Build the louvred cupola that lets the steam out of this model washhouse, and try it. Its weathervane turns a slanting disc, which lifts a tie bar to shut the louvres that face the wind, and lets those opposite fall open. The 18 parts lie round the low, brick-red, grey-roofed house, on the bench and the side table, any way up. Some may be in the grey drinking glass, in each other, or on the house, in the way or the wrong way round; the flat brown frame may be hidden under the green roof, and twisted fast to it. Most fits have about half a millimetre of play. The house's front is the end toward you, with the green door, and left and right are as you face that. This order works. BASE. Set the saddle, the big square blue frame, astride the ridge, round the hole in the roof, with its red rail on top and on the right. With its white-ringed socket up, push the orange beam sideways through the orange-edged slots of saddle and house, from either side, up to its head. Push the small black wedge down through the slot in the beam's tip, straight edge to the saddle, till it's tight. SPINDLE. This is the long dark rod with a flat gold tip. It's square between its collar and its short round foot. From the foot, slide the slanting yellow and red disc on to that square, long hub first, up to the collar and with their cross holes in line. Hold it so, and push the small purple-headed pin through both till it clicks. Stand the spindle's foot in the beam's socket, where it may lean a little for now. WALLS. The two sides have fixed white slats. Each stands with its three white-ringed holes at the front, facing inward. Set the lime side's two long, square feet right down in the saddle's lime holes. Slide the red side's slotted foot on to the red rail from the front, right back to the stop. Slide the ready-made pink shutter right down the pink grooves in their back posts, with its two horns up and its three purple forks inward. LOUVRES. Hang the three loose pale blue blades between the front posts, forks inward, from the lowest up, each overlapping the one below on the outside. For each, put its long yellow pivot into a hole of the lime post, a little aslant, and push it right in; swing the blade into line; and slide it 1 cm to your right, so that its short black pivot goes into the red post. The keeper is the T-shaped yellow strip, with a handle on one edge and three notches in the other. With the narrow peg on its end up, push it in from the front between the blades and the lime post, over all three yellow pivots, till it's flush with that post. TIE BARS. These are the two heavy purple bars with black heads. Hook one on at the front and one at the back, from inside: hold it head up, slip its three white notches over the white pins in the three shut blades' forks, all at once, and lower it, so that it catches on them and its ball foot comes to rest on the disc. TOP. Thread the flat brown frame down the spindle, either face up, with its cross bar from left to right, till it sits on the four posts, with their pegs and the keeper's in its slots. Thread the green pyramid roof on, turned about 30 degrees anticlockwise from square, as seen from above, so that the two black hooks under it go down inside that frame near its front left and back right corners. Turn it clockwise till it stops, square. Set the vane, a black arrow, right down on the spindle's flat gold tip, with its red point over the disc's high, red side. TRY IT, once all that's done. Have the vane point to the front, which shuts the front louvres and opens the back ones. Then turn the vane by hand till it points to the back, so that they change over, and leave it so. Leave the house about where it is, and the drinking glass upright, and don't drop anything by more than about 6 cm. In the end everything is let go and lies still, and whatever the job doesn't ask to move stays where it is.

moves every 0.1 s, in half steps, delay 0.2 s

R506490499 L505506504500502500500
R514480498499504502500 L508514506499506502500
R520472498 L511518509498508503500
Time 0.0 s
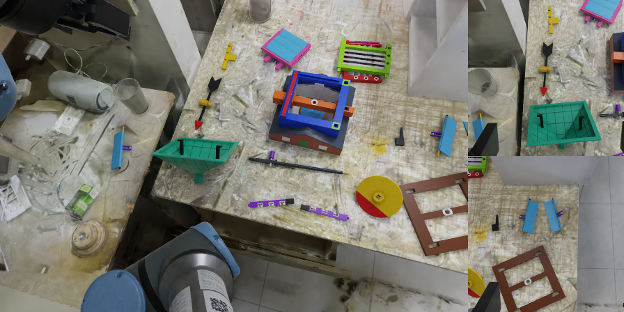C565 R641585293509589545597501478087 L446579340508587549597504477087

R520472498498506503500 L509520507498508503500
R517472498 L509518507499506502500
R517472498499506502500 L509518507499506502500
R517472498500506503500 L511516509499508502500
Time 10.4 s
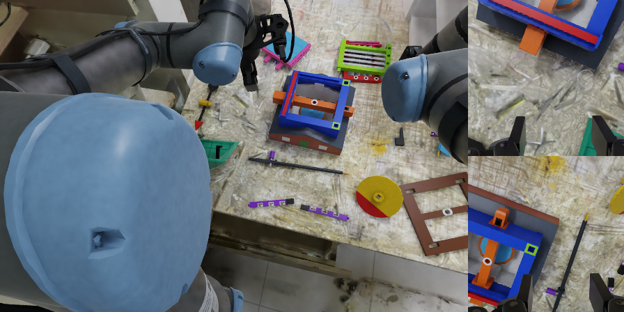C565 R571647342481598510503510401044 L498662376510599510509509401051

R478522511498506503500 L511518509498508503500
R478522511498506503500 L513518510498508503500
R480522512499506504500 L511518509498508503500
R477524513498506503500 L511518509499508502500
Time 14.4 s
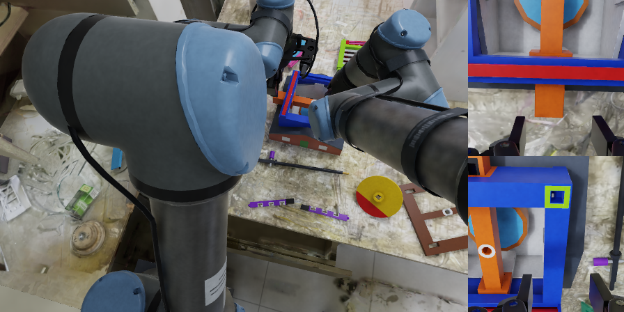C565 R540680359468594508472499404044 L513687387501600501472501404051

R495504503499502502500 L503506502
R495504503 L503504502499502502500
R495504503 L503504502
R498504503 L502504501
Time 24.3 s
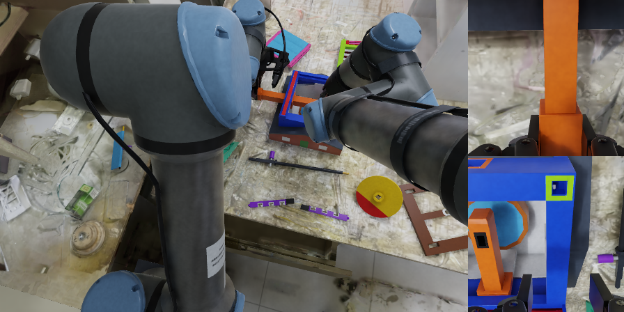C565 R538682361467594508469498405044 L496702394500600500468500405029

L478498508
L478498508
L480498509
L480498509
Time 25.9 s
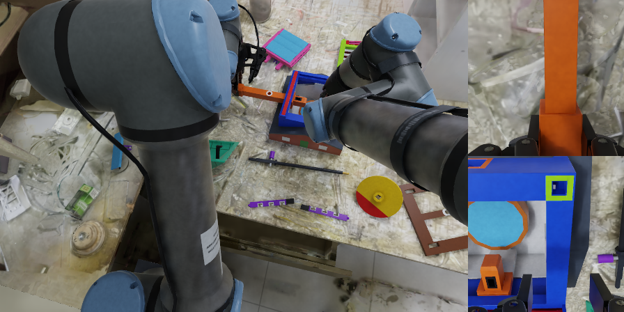C565 R538682361467594508469498405044 L481702399500600500469500405029

L478500508
L480500509
L480500509
L481502508
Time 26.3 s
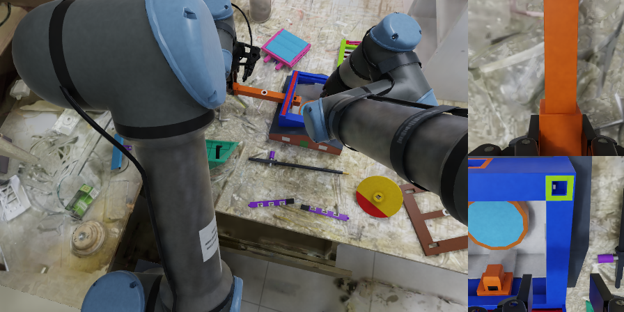C565 R538682361467594508469498405044 L477702400500600501469500405029

L479502507
L479502507
L480500509
L481500508
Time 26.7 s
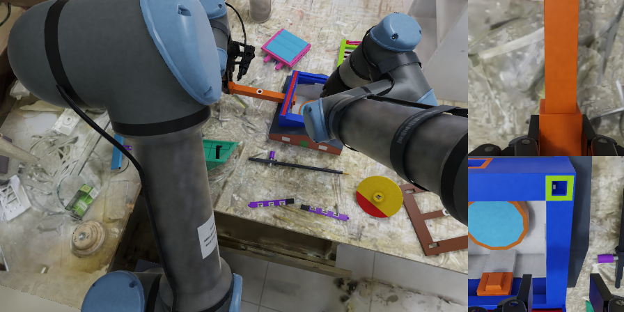C565 R538682361467594508469498405044 L474702401500600501469500405029

L484502508
L485502506
L488502506
L486500504
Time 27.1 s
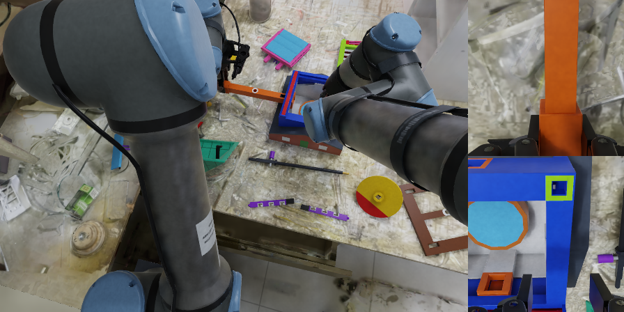C565 R538682361467594508469498405044 L471702402500600501469500405029

L489500504
L489502504
L492502504
L492502504
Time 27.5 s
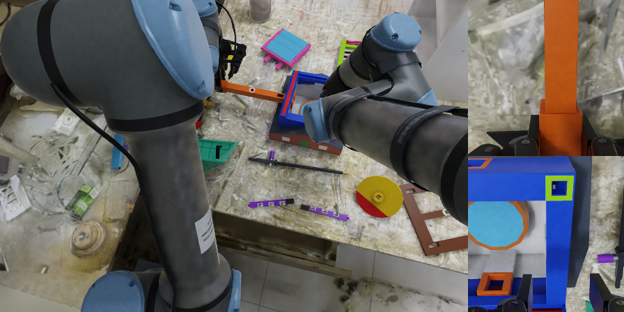C565 R538682361467594508469498405044 L469702403500600501469500405029

L492500504
L492500504
L495502503
L495502503
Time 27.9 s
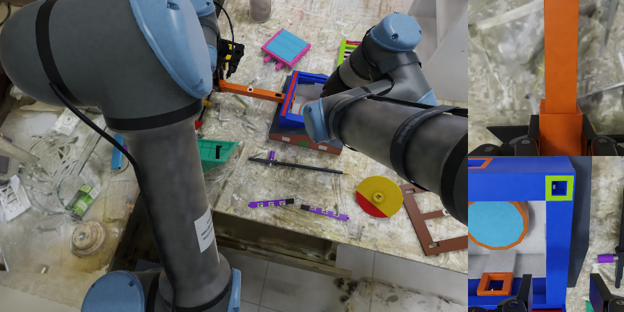C565 R538682361467594508469498405044 L467702403500600501469500405029

L495502503
L493500502
L495500503
L495502503
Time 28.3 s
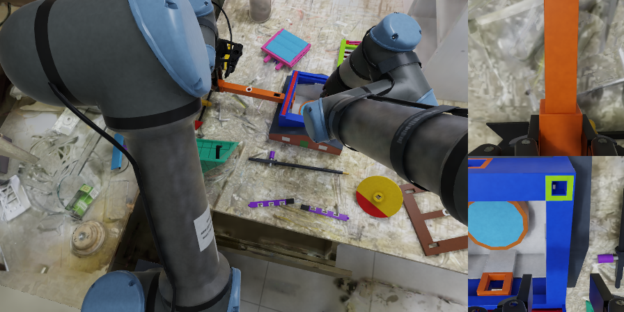C565 R538682361467594508469498405044 L466702404500600501469500405029

L495500503
L494502501
L493500502
L495500503
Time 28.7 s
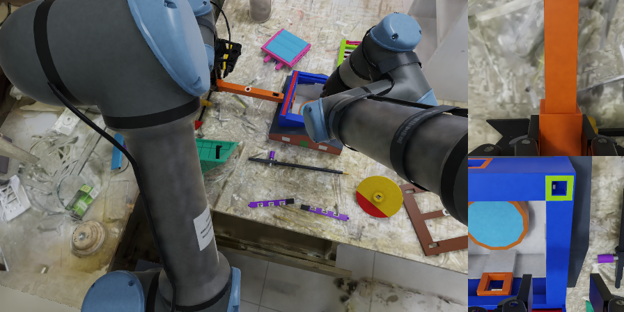C565 R538682361467594508469498405044 L465702404500600500469500405029

L496500502
hold
hold
hold
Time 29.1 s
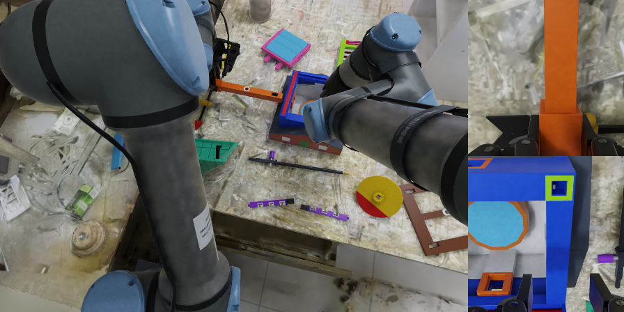C565 R538682361467594508469498405044 L465702404500600501469500405029

hold
R497506500496500492500
R493514502494500482500
R492518504493500474500
R492518504494502472500
R492516504496502473500
R492518504496500479500
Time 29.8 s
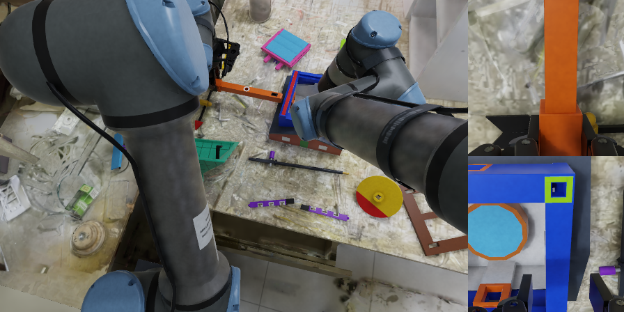C565 R537685361481598504469498405044 L465702404500600501469500405029

R495518503497500485500
R496518502497500488500
R496516502496500489500
R496514502497500490500
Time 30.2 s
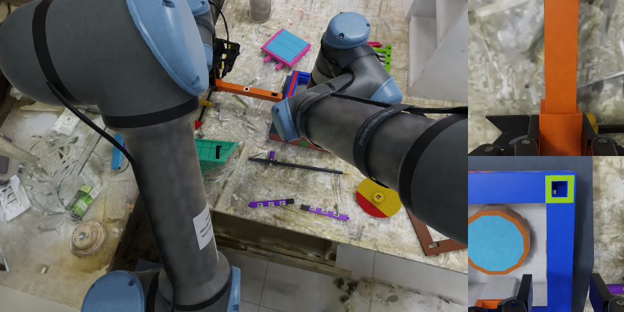C565 R536689361492600502468500405044 L465702404500600500469500405029

R496510502497500490500
R497510500499500494500
R499510502
R500510500
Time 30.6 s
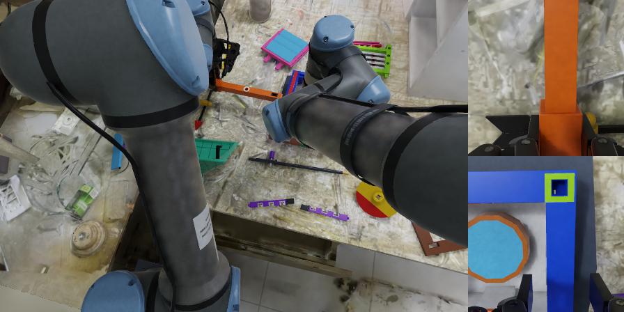C565 R535691361498600500469500405044 L465702404500600500469500405029

R502510501
R503508500500500497500
R502508501
R500506500
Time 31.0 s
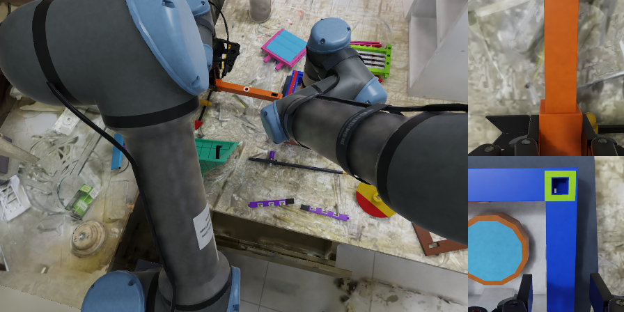C565 R535693361498600500469500405044 L465702404500600500469500405029

R499506502
R499504502
R500506500
R499506502
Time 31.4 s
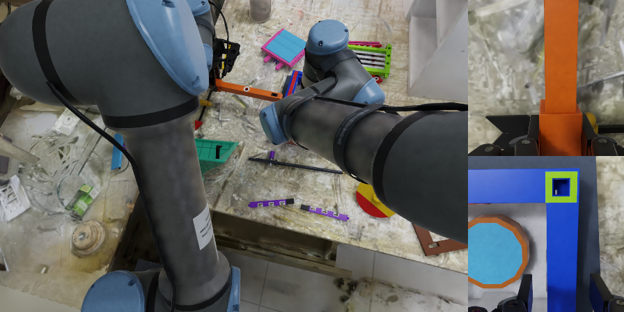C565 R535694361499600500469500405044 L465702404500600500469500405029

R500506500
R500506500498500499500
R500506500
R499506502
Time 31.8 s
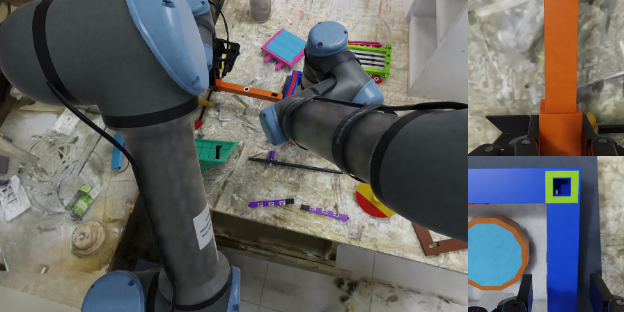C565 R535695361499600500469500405044 L465702404500600501469500405029

R499506502
hold
hold
R500500500501500498487
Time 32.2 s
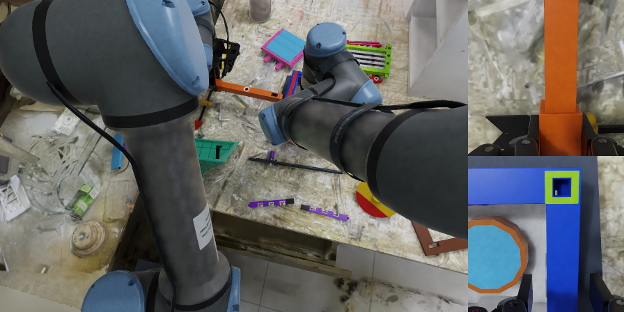C565 R535696362500600500469500405044 L465702404500600501469500405029

R500500500501500498487
R500500500500500500460
R500498500500500500468
R500498500500500500470
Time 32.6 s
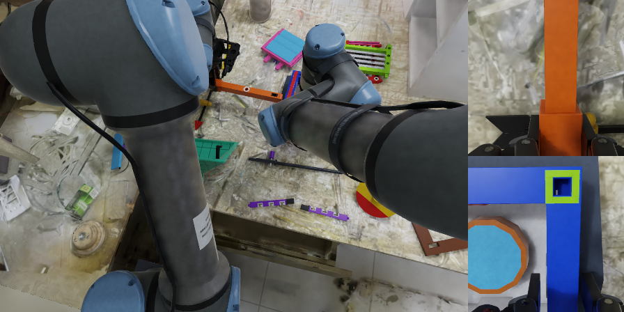C565 R535696361500600500469500405031 L465702404500600501469500405029

R502500501500502500478
R500500500500500500478
R500500500500500500478
hold
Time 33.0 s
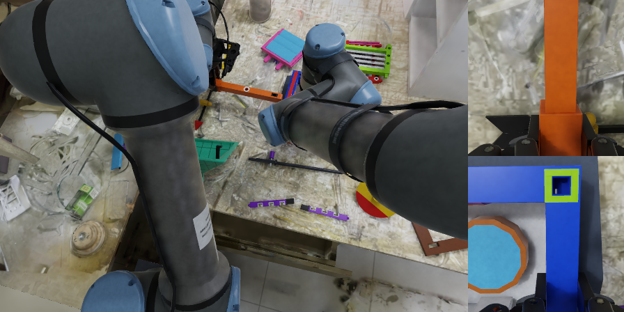C565 R535696361500600500468500405023 L465702404500600501469500405029

hold
R500490500
R500480500
R499466502
R499458502
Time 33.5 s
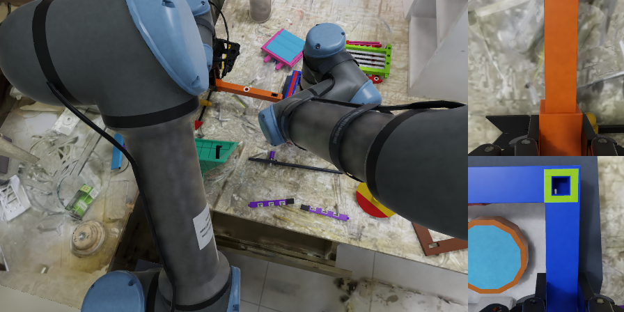C565 R535694361500600500469500405023 L465702404500600501469500405029

R497454500
R499452502
R503458500500492500490
R508464499502482501490
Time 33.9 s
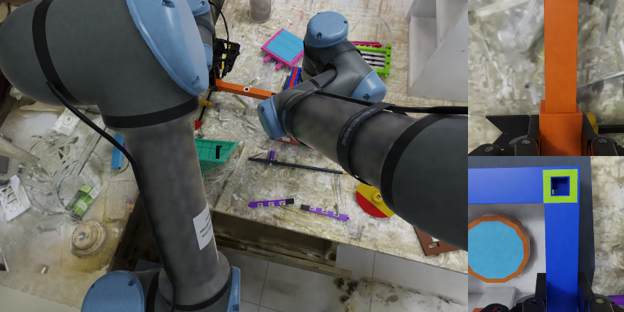C565 R535687361501600500469500405023 L465702404500600501469500405029

R518478497502470501490
R525488497499462502490
R528498497499458502490
R528498500500456500490
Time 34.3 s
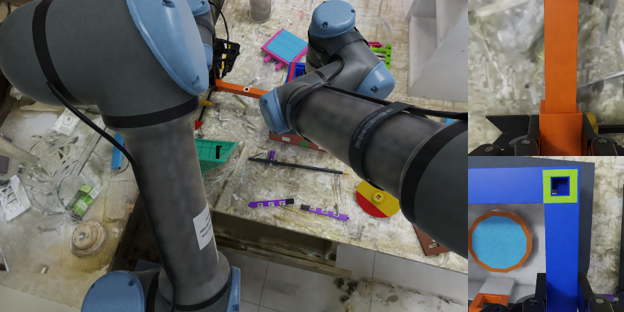C565 R538682361500600500485500401023 L465702404500600501469500405029

R527498501502456501490
R529498502500456500490
R530500504500456500490
R529500505500456500490
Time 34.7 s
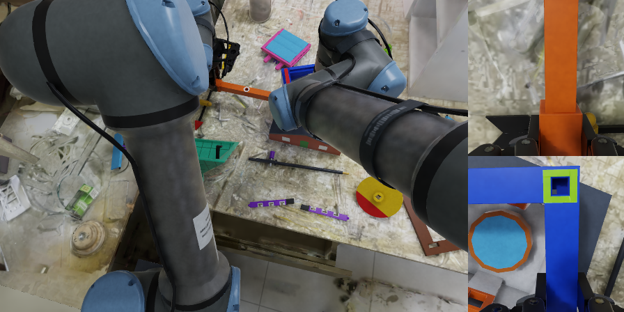C565 R543682361500600500513500401023 L465702404500600501469500405029

R528498510500456500490
R527500511499458502490
R526500513500456500490
R524502514500456500490
